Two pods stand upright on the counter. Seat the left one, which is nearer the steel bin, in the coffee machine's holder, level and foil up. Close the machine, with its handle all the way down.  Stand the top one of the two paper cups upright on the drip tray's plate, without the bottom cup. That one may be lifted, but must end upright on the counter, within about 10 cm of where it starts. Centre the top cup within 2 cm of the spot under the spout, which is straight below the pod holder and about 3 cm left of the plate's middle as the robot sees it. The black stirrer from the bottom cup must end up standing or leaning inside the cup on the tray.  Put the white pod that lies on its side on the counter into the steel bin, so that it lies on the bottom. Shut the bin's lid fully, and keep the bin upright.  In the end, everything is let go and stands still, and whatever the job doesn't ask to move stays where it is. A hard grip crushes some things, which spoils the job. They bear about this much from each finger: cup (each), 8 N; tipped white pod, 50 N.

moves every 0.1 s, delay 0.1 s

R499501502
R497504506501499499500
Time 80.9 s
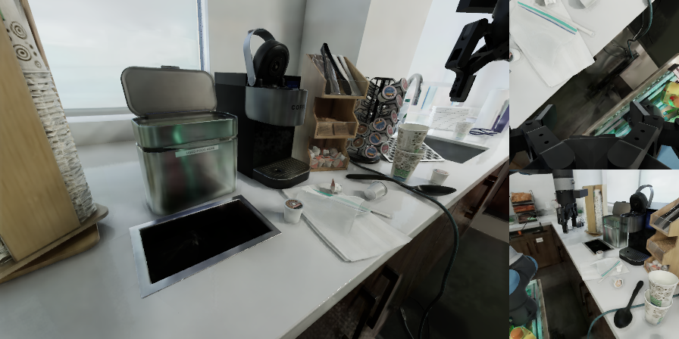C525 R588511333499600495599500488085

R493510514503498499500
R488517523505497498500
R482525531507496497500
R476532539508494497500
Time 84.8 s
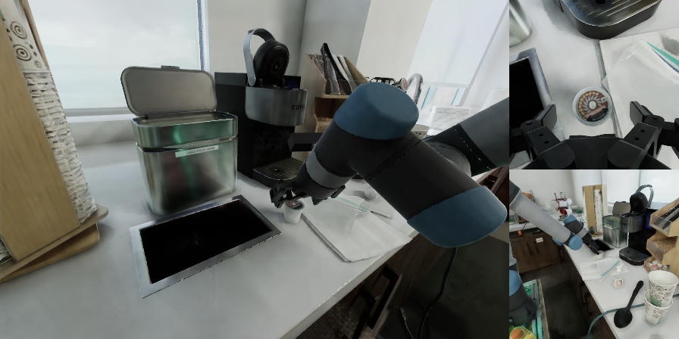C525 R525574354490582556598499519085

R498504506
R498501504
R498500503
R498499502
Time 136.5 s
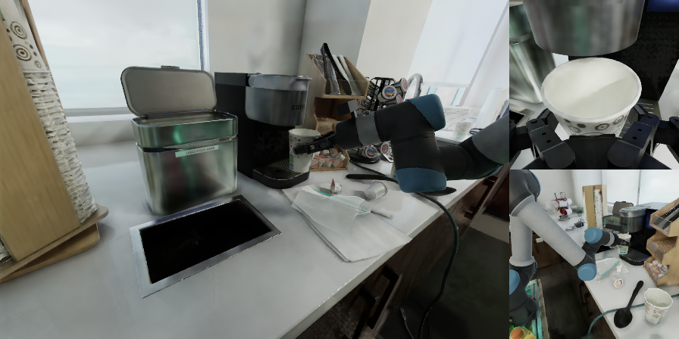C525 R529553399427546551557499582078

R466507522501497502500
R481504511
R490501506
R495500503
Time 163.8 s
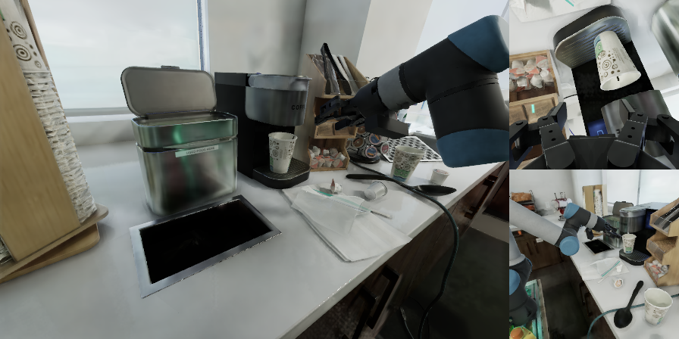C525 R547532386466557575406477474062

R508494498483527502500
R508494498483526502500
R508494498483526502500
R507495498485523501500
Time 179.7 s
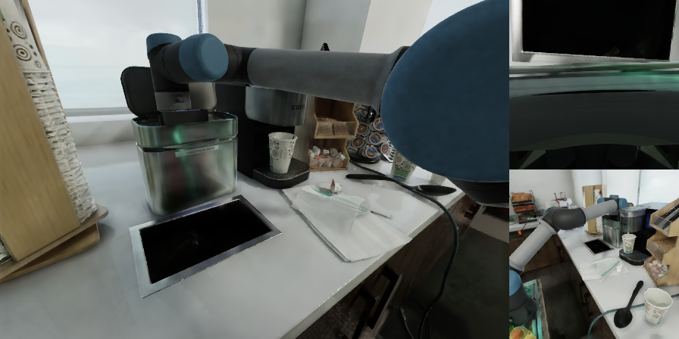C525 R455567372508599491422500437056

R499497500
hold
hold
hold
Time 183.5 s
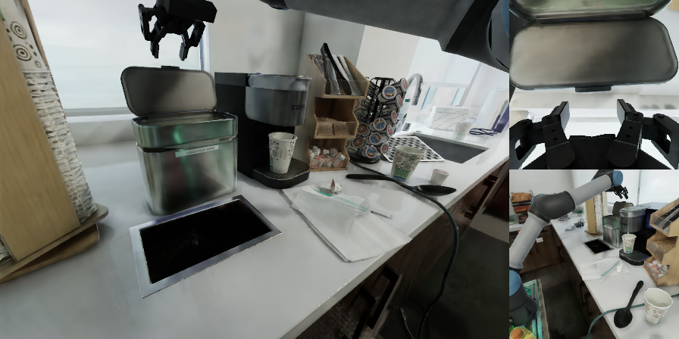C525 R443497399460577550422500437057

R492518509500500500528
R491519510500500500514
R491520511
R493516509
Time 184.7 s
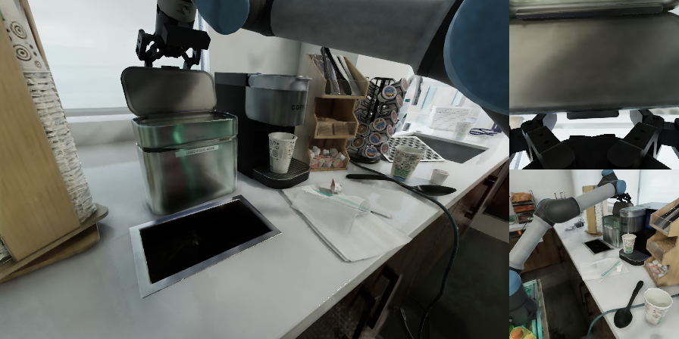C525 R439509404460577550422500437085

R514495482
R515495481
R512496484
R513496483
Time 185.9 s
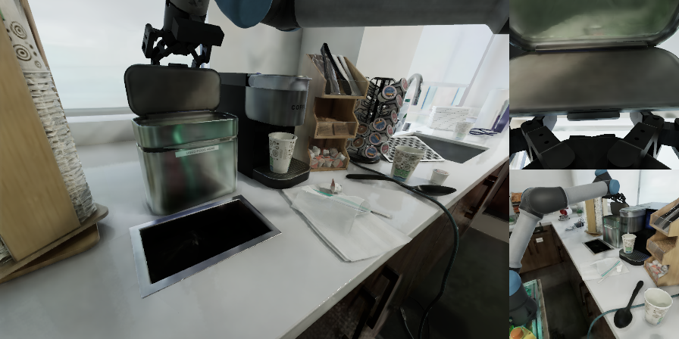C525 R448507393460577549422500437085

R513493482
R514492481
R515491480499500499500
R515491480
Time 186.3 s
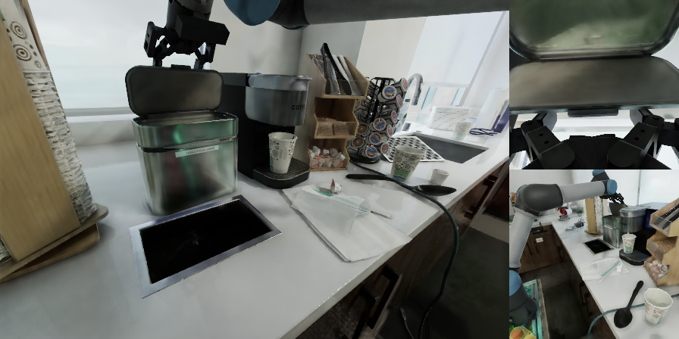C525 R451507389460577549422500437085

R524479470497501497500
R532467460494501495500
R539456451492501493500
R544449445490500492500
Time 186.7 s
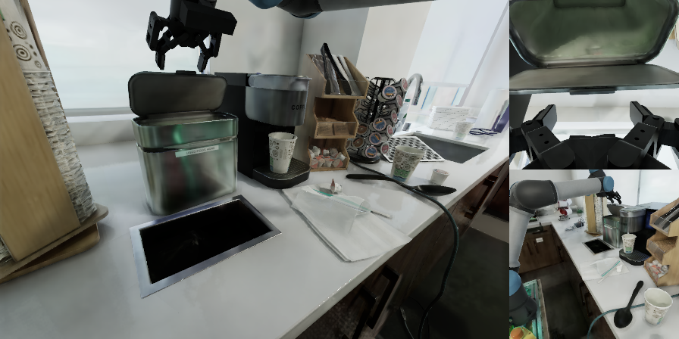C525 R456502382462580547422500437085

R536458455492500494500
R532462460493500495500
R528466465494500495500
R520474474496500497500
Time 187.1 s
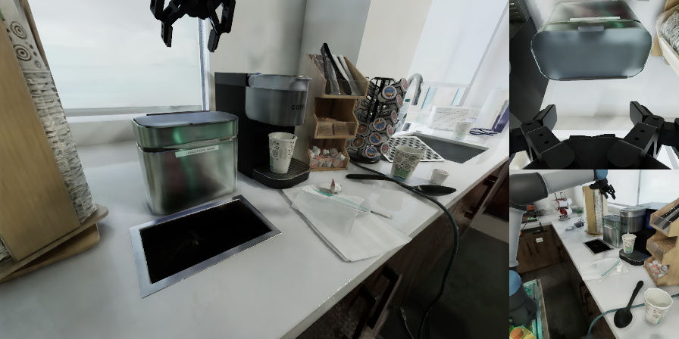C525 R465493372467585541422500437085

R514481481497500498500
R508487488
R505491492
R503493495
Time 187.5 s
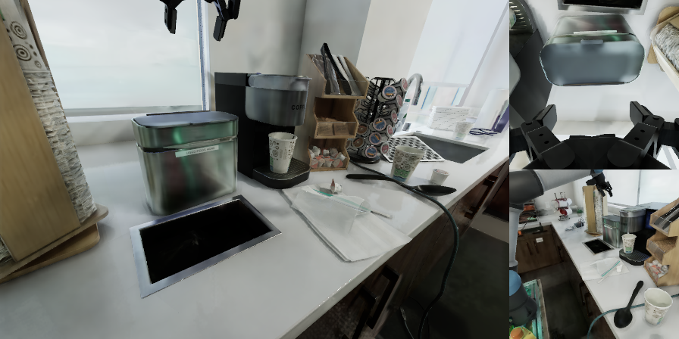C525 R468490368469587539422500437085

R502494496
R501495497
R501496498
R500498499
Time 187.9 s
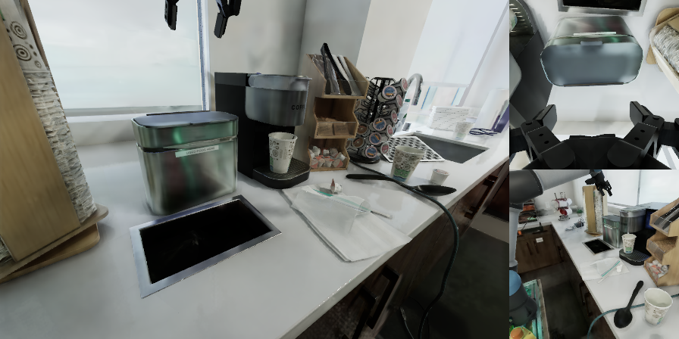C525 R468488367469587538422500437085

hold
hold
hold
hold
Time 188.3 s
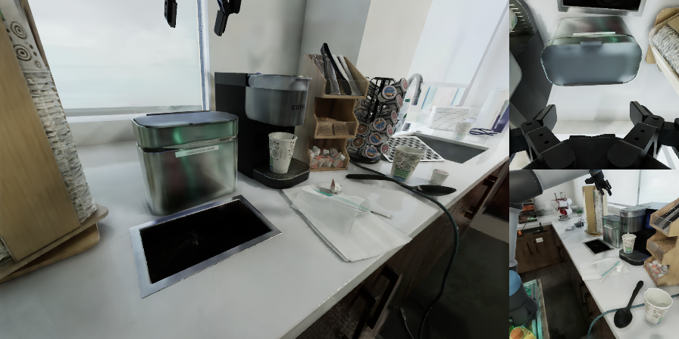C525 R468488367469587539422500437085

hold
hold
hold
hold
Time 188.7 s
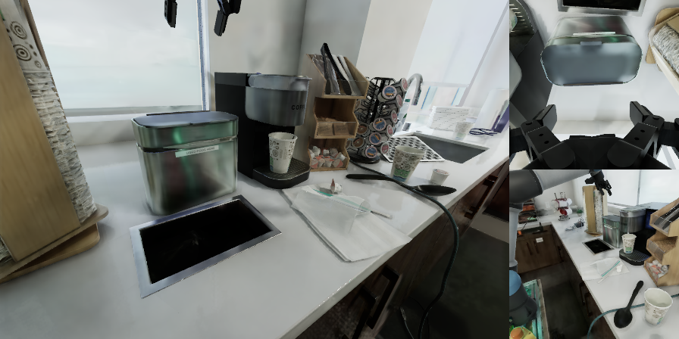C525 R468488367468587539422500437085

hold
hold
hold
hold
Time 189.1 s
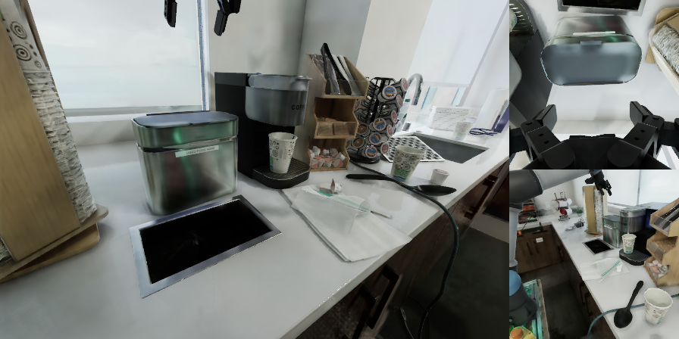C525 R468488367468587539422500437085

hold
hold
hold
hold
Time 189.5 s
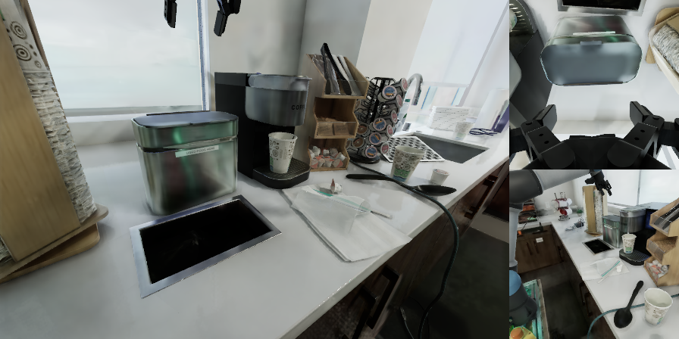C525 R468488367468587539422500437085

done
